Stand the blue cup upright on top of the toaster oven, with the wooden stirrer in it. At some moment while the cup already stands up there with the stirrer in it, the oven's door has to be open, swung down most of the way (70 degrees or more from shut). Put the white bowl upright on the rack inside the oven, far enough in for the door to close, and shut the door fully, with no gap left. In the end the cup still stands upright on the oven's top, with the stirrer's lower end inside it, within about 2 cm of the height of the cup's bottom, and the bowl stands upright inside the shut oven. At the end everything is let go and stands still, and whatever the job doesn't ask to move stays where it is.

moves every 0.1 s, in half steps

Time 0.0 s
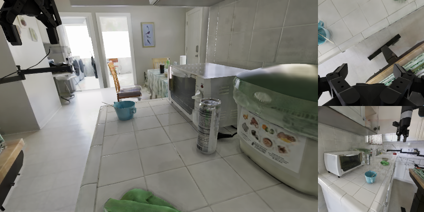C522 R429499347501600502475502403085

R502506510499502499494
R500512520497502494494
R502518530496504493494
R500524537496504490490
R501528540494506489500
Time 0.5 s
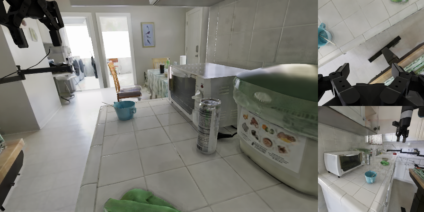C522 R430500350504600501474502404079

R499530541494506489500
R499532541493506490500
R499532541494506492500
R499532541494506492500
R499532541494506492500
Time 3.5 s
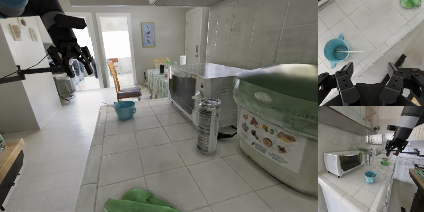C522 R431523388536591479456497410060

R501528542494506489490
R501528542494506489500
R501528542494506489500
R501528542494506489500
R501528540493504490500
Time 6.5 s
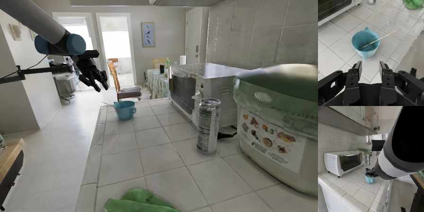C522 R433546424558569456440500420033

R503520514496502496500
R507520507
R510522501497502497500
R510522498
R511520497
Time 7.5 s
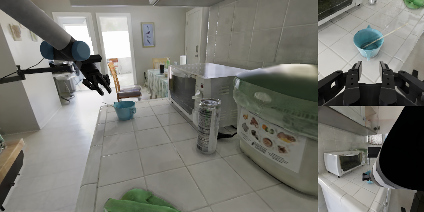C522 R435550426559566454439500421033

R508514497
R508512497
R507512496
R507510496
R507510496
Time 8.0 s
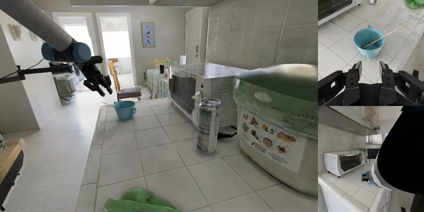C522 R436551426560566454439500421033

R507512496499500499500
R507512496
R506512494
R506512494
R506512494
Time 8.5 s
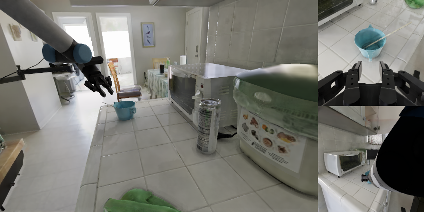C522 R437552426560565454439501421033

R506512494497502500500
R504512493
R504512493
R503508494
R503508494
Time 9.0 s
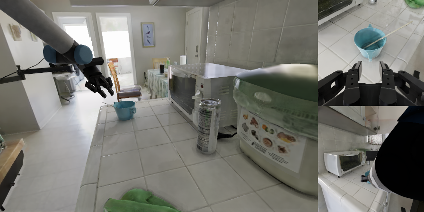C522 R438553425560565453438501421033

R501506496
R501506496
R501504496
R500504497
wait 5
R506508494
R513516490499498499500
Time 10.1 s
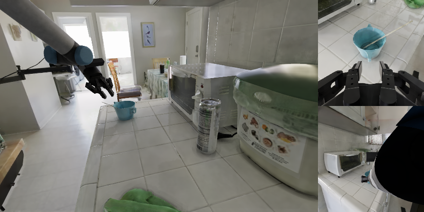C522 R438554425560565453438500422033

R518524487
R520526486
R520528486
R518526487
R518524487
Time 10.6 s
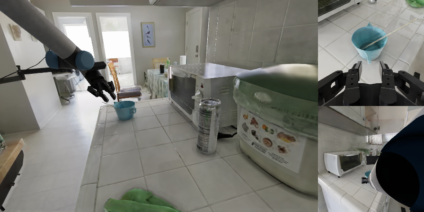C522 R441558423560564453439500421033

R514518491
R514516491
R511514491
R511514491
R511512491
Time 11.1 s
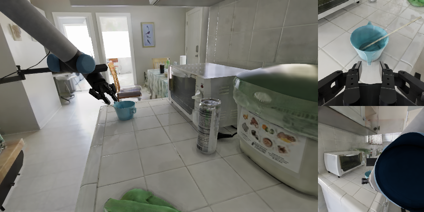C522 R442561421560564453439500421033

R511512491
R513512493
R511510494500498500500
R511510494
R508508494
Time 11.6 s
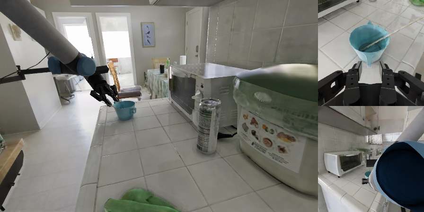C522 R444562420561564453439500421033

R507508496
R507506496
R507506496
R506506497
R506506497
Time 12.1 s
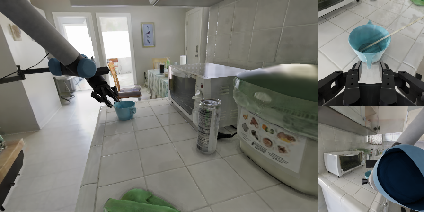C522 R445563419561564453439500421033

R506506497
R506506497
R506504497
R506504497
R506504497
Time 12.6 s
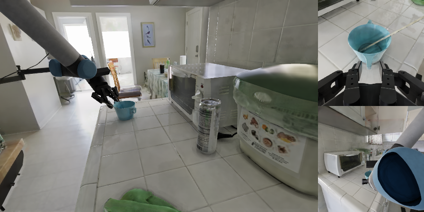C522 R446564419561564453439500421033

R506504497
R506504497
R504504499500498500467
R503502497500498500467
R501502499500500500467
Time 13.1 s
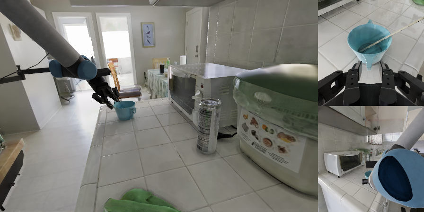C522 R446565418561564453439499420027

hold
R501500501500500500479
R501500501500500500492
R501500501500500500492
R501500501500500500492
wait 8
R500488500
R501476501
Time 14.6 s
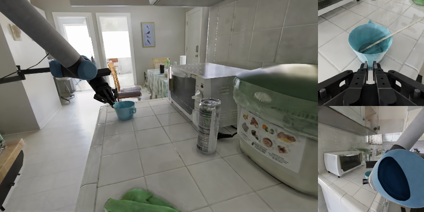C522 R446565418561564453439499420008

R503464500500498500492
R504454501
R506446503
R506450503501496499492
R509450503
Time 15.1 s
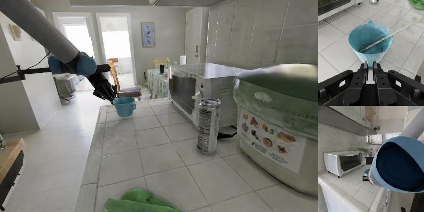C522 R447560418561564453440499420008

R513450504501494499492
R516448504501492499492
R520446505501490499492
R521444507501490499492
R520448505501490499492
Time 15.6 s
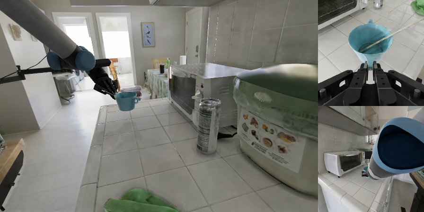C522 R449554419563564456444498417008

R520450505501490499492
R521450507503490497492
R524450507503488497492
R524448507503488497492
R526448505501488499492
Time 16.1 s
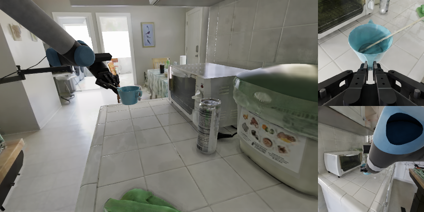C522 R452547420565564460448499414008

R526448505501488499492
R520456505501490499492
R520456505501490499492
R521454507501490499492
R523452505501488499492
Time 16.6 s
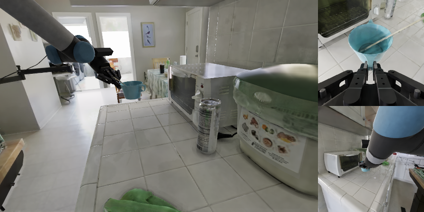C522 R455542421567564463453498412008

R524448507501488499492
R526448508503486497492
R526446508503486497492
R521454507503490497492
R521454507501490499492
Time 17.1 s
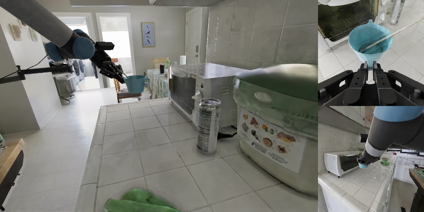C522 R459536422570564468459499409008

R523454505501490499492
R524452507501488499492
R526448508501488499492
R527448507503488497492
R527446507503488497492
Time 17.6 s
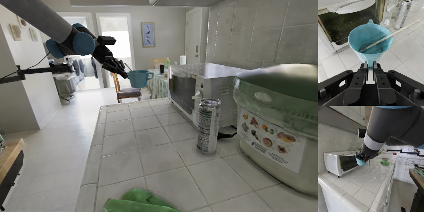C522 R462530423571564472465498406008

R527446507503488497492
R524448507501488499492
R526448508501488499492
R527448507501488499492
R528448508501488499492
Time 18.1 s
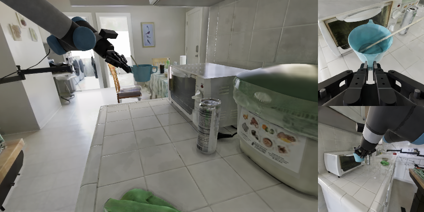C522 R465525424573565476470498404008

R531448508503488497492
R531448508503488497492
R531448508503488497492
R528450508503488497492
R523460505501492499492
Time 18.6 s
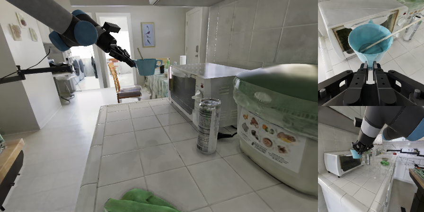C522 R470519425574565482477499403008

R514470503
R509478503
R504482501
R503486500
R501486499
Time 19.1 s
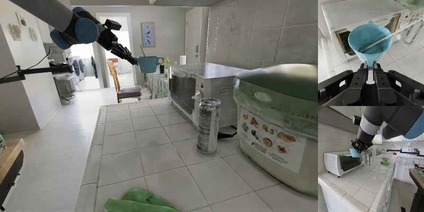C522 R472517425574565483479499402008

R501488499
R500492500
R500496500
hold
hold
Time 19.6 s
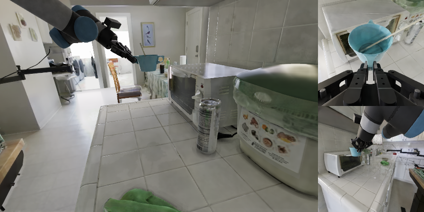C522 R472515425575564483479499402008

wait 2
R510496501500498500492
R520490505
R530484507500494500492
R537482508501494501492
R540482511501492501492
R543484511501492501492
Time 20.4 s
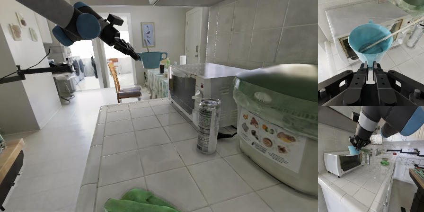C522 R476512426575564486481500402008

R544484512500492500492
R540486511499494501492
R541490512499494501492
R543492511
R544494512
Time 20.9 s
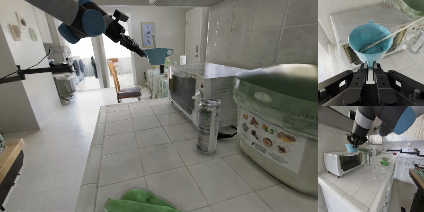C522 R482509428576564488484500401008

R547496512499496501492
R547498512
R547498512499496501492
R540500511
R543502511
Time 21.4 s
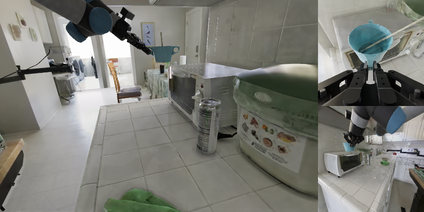C522 R489507429576564489486500401008

R543504511
R545506514499496501492
R548508514
R548508514
R548508514
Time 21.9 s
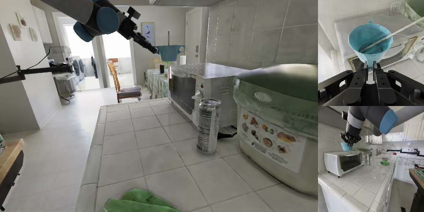C522 R495506431576564490487500401008

R538508509
R540510511
R540512511
R544514512
R545514514
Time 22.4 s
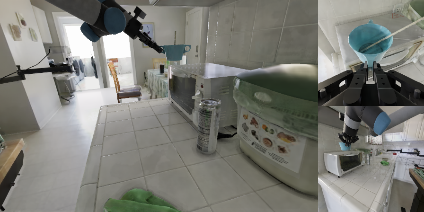C522 R501506433576564491488500401008

R548514514
R548514514
R548514514
R537514511
R537516511
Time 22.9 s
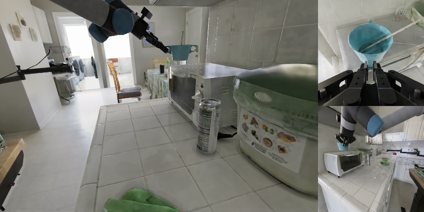C522 R508506435576564491488500401008

R537516511
R538516509
R540516511
R538516509
R535516509
